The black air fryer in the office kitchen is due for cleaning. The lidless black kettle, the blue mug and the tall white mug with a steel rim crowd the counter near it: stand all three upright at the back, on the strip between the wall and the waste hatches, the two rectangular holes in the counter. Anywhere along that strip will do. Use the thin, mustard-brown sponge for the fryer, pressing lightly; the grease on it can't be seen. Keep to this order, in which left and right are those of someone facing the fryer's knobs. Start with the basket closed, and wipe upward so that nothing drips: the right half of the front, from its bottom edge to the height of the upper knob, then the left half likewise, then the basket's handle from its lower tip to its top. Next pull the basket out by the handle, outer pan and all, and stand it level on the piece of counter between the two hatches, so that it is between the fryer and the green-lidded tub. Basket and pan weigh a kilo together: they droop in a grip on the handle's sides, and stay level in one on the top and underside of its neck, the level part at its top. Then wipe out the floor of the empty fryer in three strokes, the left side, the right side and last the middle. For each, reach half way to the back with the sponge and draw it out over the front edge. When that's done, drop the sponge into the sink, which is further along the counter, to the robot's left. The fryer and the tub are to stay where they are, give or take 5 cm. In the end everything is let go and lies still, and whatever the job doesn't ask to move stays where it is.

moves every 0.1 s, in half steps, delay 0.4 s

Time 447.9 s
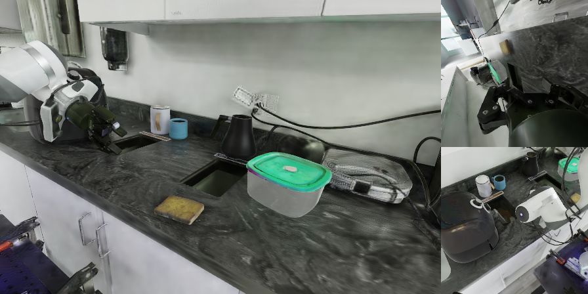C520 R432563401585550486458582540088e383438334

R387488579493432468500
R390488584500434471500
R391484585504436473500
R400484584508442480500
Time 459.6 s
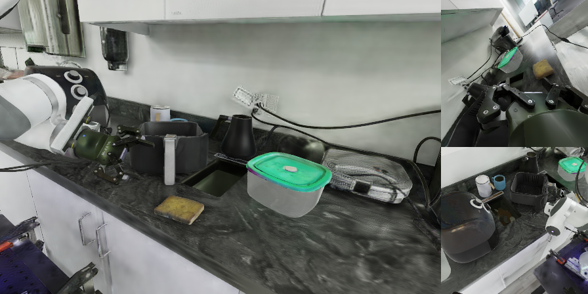C520 R462565376597524495481563425088e390438335

R521516474452502522500
R515514483466502518500
R509508492479502512500
R502506496492500506500
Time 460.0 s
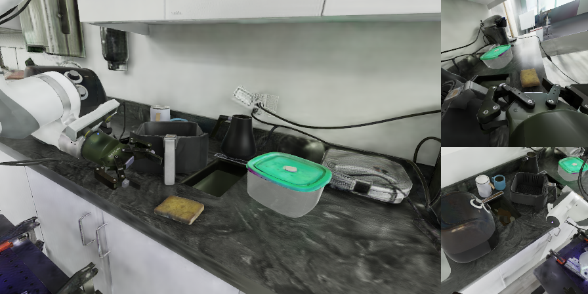C520 R467569368592533481472524407088e392438333

R499504496
hold
hold
hold
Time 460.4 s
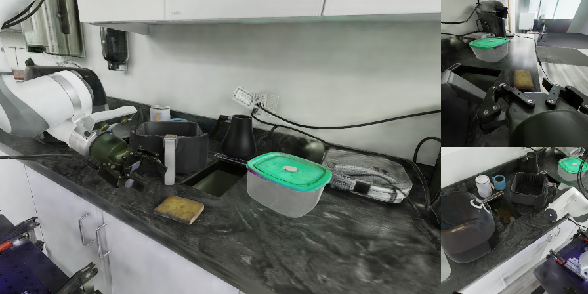C520 R470570364589537472470500405088e394438334

R508512497499500498500
R514520496498502497500
R529538493497504495500
R537548494497504495500
R535548491
R526540495
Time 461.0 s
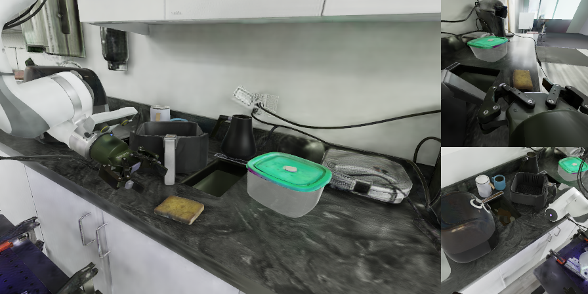C520 R470572364588537472470500405088e396439335

R513520498
R506512501
R501504502
hold
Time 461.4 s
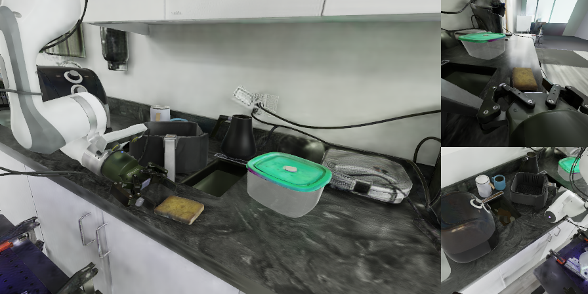C520 R477581362589534469467499405088e406445345

hold
hold
R500500500500500500460
R500500500500500500460
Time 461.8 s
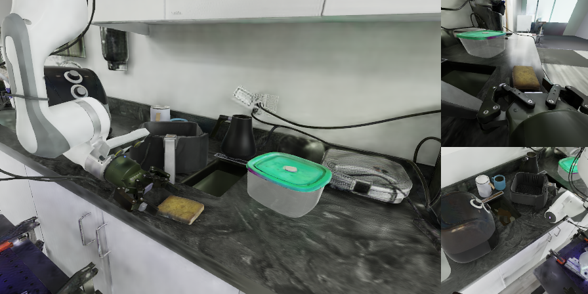C520 R478583361589535469467499405088e409447347

R502500499500500500460
R502502499500500500460
R502502499500500500460
R502502499500500500460
R502500499500500500460
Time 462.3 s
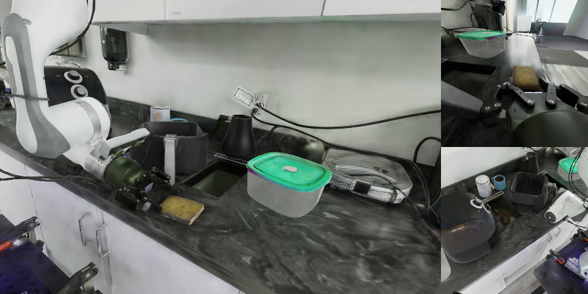C520 R478583361589534469468499405069e409447347

R500500500500500500460
hold
hold
R498488501503502501490
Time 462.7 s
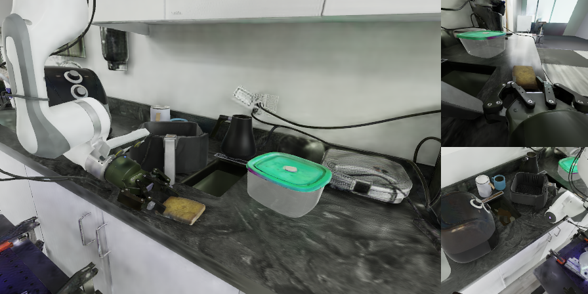C520 R478583361589534469468499405058e408447347

R496476501504504499490
R481448501517518496490
R466430499529532493490
R446426510540544495490
R435436510545552499490
R430450518544554504490
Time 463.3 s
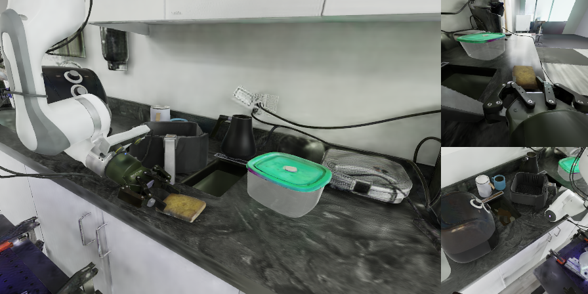C520 R478580361588535467464504407058e406445344

R429458523544556509490
R424470530542556515490
R420476535539556519490
R414484544538558525490
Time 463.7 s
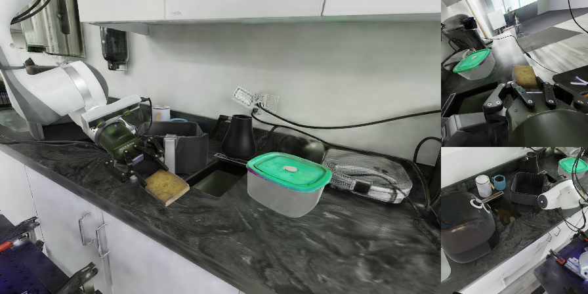C520 R467566363575545452436531430057e393438333

R411488547539560529490
R410494553537560533490
R407500555535560534490
R404504562531562539490
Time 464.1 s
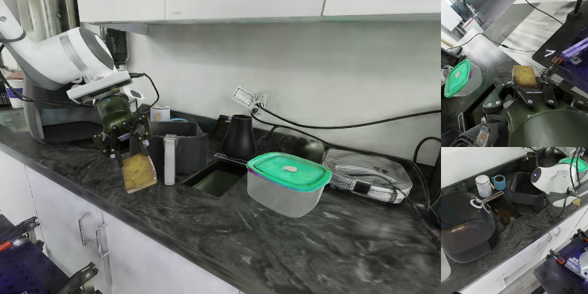C520 R451561370546569444411538475057e386436325

R406506565528564542490
R410510567525566544490
R413514571523564545490
R415514571518564545490
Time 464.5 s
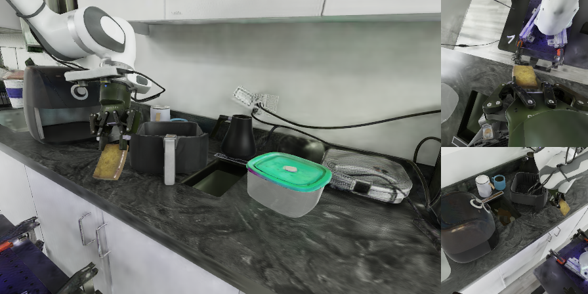C520 R432560382502589455405516527057e385436323

R419514569513566544490
R424514570510566544490
R430514568507564543490
R434514563503562541490
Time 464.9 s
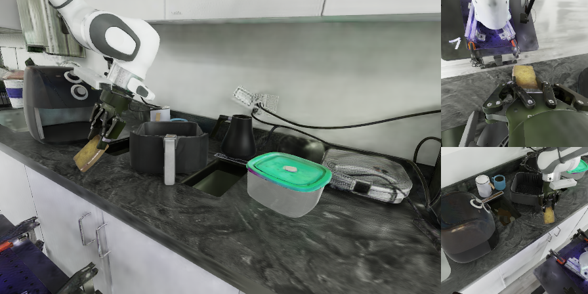C520 R414562396456588481431480570057e389436325

R440516562500562539490
R444514560497560538490
R446514556496558537490
R454514553493556533490
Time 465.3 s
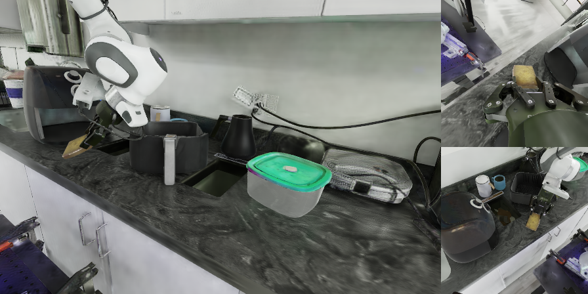C520 R398565410428568515482462591057e394438330

R456512546491556530490
R460510544488552529490
R462512540487550528490
R468512538488548525490
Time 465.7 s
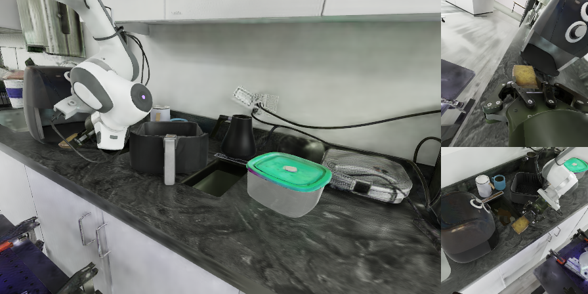C520 R387569422425548546534468588057e397439335

R470512534488546522490
R477506523491532516490
R486504514494520509490
R498500508498510504490
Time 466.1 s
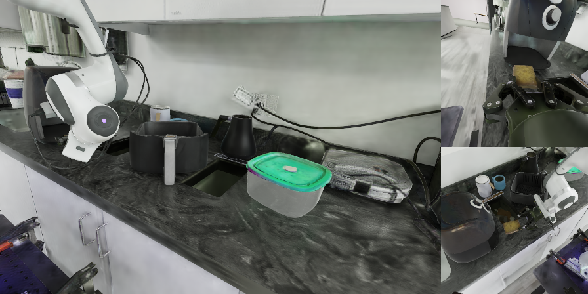C520 R380571431438538569571488570057e396440338

hold
hold
hold
hold
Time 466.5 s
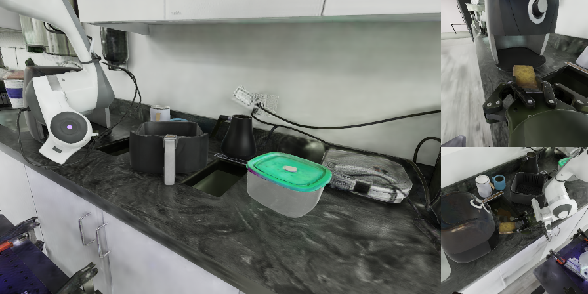C520 R376573435450537578584501554057e393440340

R485500513502494499490
R470500523502490499490
R440504550500480500490
R423508564498472501490
R413508575498470501490
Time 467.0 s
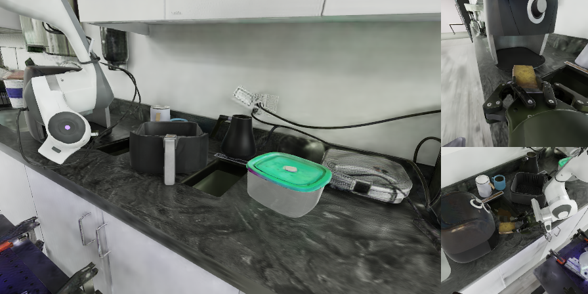C520 R375573435450536579584500553057e393441341

R419510573497472499490
R422510567499474498490
R422510567499474498490
R437514554498484501490
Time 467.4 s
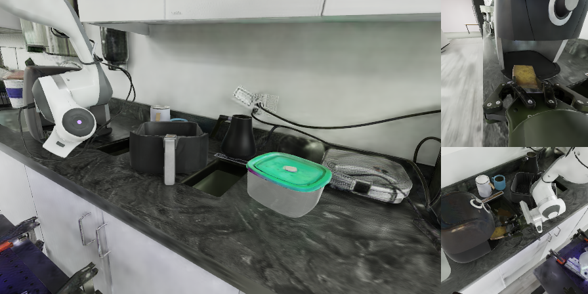C520 R362573446438535570575500566057e394444349

R453516541498490501490
R474516522
R486516514
R496514505
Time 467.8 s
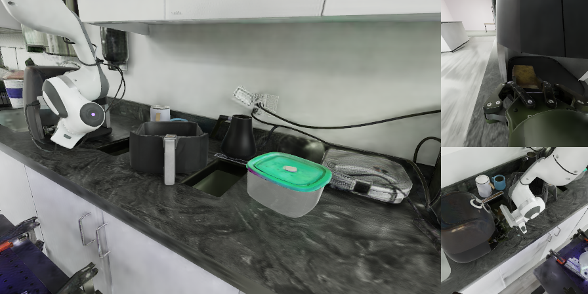C520 R345575459426536557561500579057e395451360

R499512503
R498508501
R498506501
R498506501
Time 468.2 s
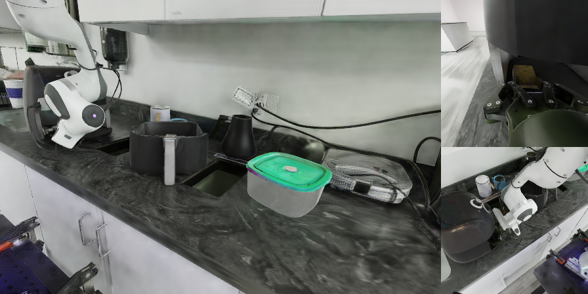C520 R339578464424536555559501581057e395455366

R498506501
R498506501
R498506501
R498506501
R498506501
R505506497
R512506492
R534506475499508498490
R554506459499512498490
R570508443501516497490
R571512440498516497490
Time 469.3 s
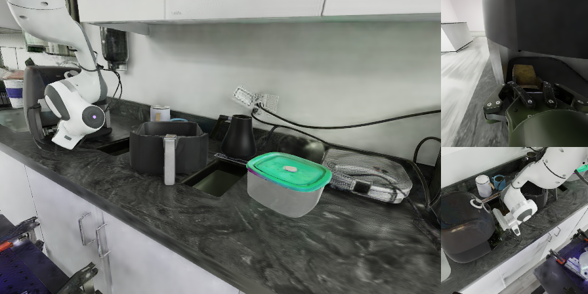C520 R339578464424535555559500581057e395455366

R571512440498518497490
R569512442498518497490
R570510439499520498490
R571506440499522498490
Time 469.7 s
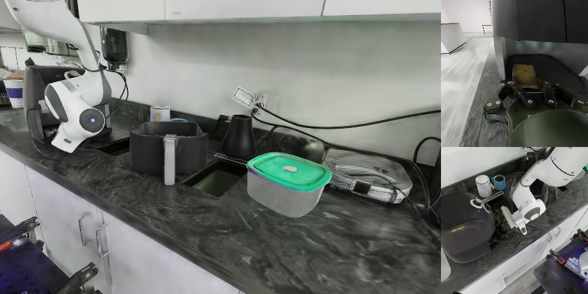C520 R349577457429535562566500575057e396452361

R573498447499524498490
R571492455499524498490
R570486496499528498490
R567480535500532500490
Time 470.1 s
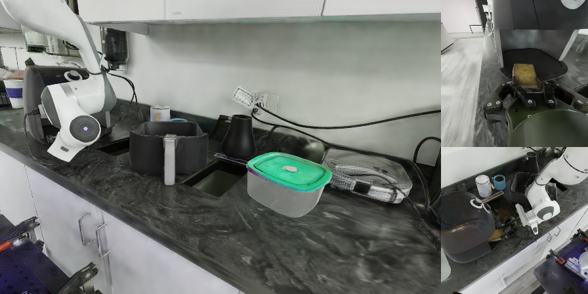C520 R361578447437535569574501567057e397448354

R563480576499536498490
R565484589496538498490
R537488595496524498490
R514494592497508499490
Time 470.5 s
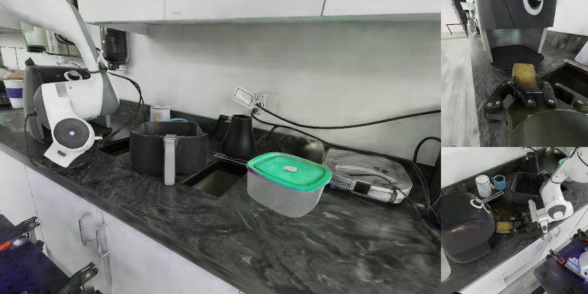C520 R379576441455536581587501548057e397443347

R470502585497484499490
R440506579499466498490
R416506573498454501490
R423508571498454501490
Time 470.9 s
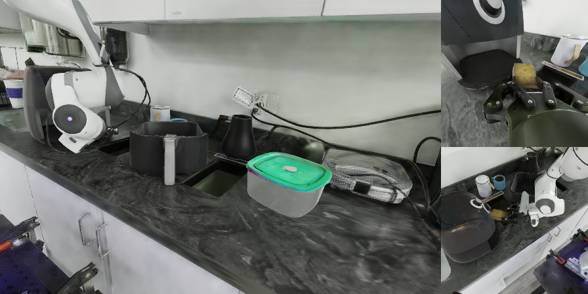C520 R389573457473538588596500529057e396444348

R429510567497456499490
R430510564497458499490
R444512552497466499490
R459514542498474501490
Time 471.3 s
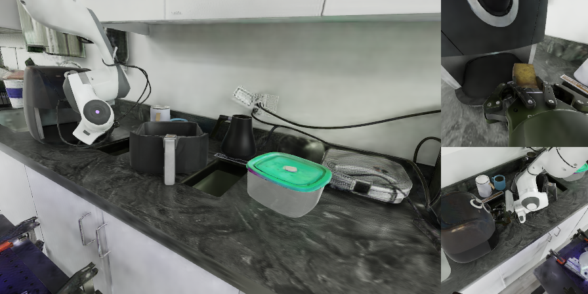C520 R375573475452538579585500552057e399452360

R480518523500486500490
R491518511500492500490
R508514494500504500490
R520510484500510500490
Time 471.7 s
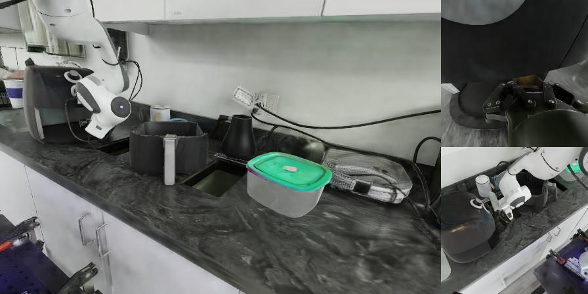C520 R361575487432539562568500574057e401461370

R543508464501522497490
R559506448499530498490
R567508438499536498490
R567510438499536498490
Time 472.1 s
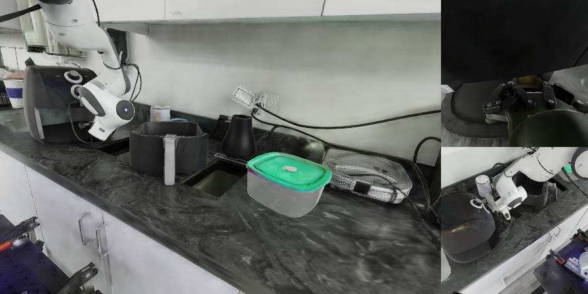C520 R360578489430538561566501575057e402464373

R567512438498536497490
R567508438498534497490
R567502438498536497490
R569500437501538497490
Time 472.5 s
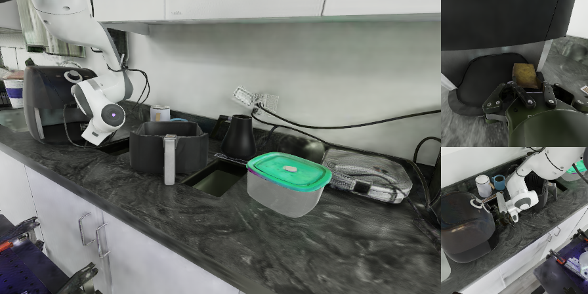C520 R371578480445537575581501559057e402458366

R548490432501524497490
R530482427499508498490
R495472431497484499490
R467470436497466499490
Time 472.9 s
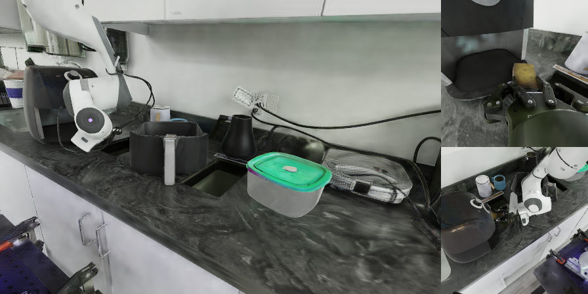C520 R385578468467539586594501535057e401451358

R438482479496458501490
R431490520498460501490
R415502557498462501490
R418510567497464499490
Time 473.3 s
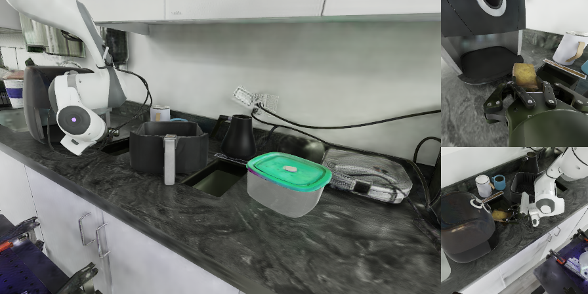C520 R388575454467541585593499536057e398445349

R420510571499466498490
R424508570498466501490
R435512558498472501490
R444514552499478498490
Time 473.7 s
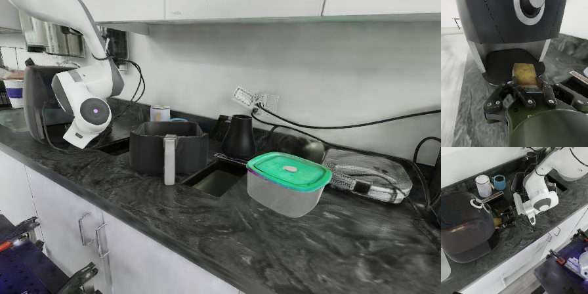C520 R372573458444541572579500562057e397446352

R460514534499486498490
R472516523497492499490
R497516509
R507516500
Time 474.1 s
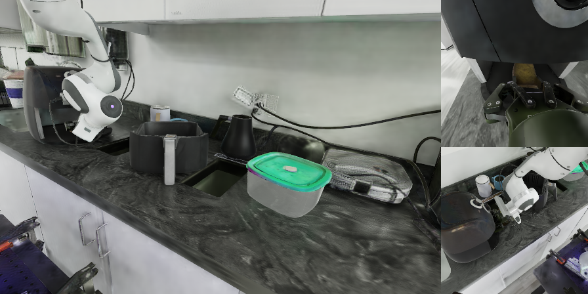C520 R356575472429541558563500578057e399455364

R525510483502506499490
R541510468502512499490
R560508450500520500490
R568510443499524498490
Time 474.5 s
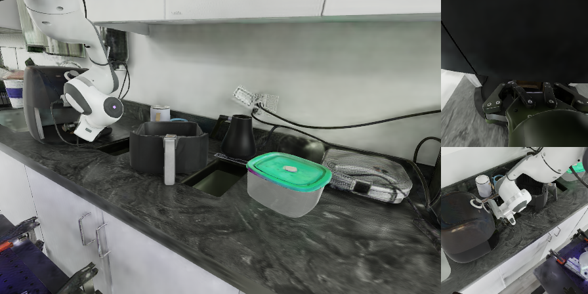C520 R351578475426542554559501581057e399459368

R568510440499526496490
R568510440498526497490
R570506439498526497490
R571504438499526498490
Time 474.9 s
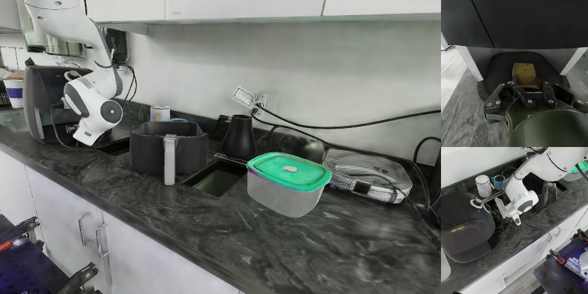C520 R359578470432540561567501574057e400456364

R568500440499526498490
R566496444501526497490
R547494459502520499490
R528494474500514500490
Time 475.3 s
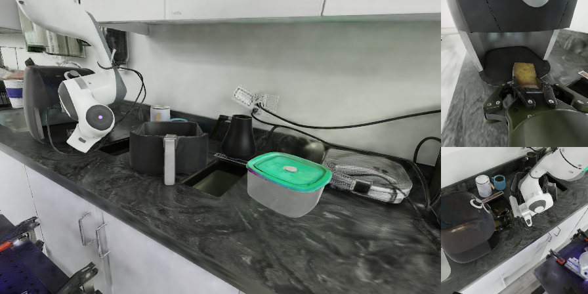C520 R373578459445541573580501560057e400449356

R510496493
R504498499
hold
hold
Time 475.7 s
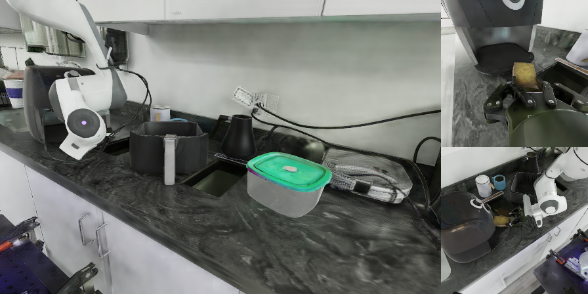C520 R385578449459542581589500545057e399445349

hold
R498488489502494496490
R496476479504488492490
R486448454510474486490
R479428437515464480490
R468408423522452478490
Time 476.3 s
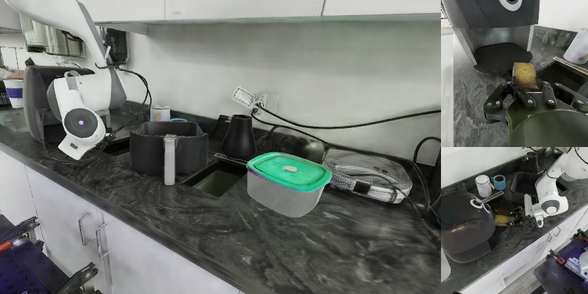C520 R385577448460542581590500544057e398444347

R457398421524444479490
R439396435524438482490
R429396451523436484490
R413402479519434485490
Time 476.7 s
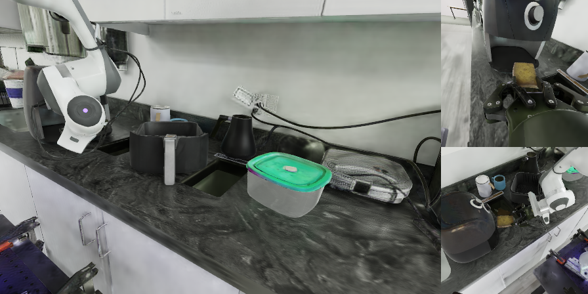C520 R381566439448540575577483562057e391439335

R410406495513436484490
R400414516509440482490
R397422526507442481490
R395432537504448478490
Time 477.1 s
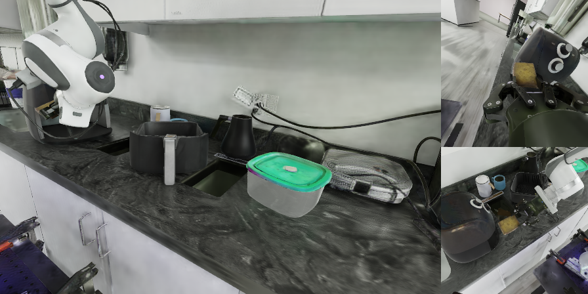C520 R367544427423537552538460584057e379435318

R397438547502450477490
R394444554502458474490
R394450557501462473490
R394460564502470470490
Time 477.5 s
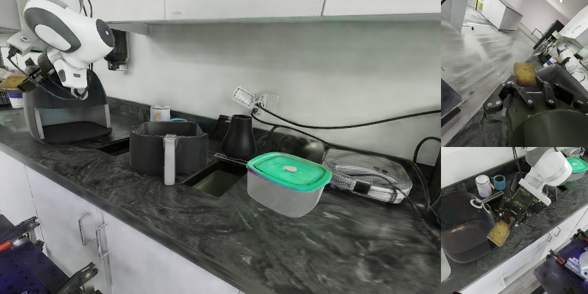C520 R345525430413546518492451587057e377435318

R392466572500474468490
R393478581502486467490
R397486586504492466490
R403500592505504465490
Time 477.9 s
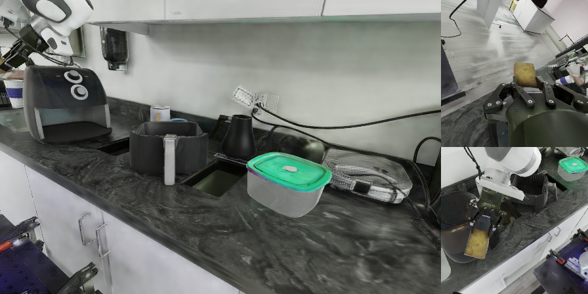C520 R321514440421562493457454577057e380437331

R405510600504514463490
R421532608507526467490
R428542611508532468490
R451558614512536471490
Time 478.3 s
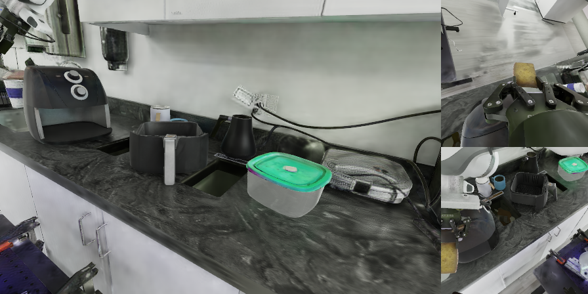C520 R298510456439578488440464571057e380445352

R464566615513538472490
R485580611518532476490
R496586609522526478490
R507580594524514482490
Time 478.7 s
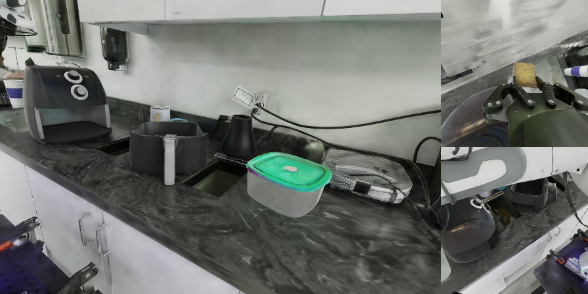C520 R281518478458591502448474581057e368462371

R510570580523504484490
R511544553518500488490
R511526534513498491490
R504506514507498496490
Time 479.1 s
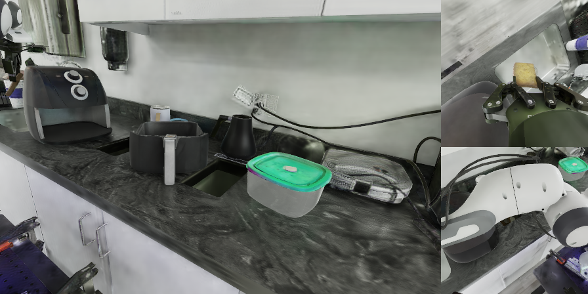C520 R278536500477595521461471587057e353483381

R503498505
R504498502
hold
hold
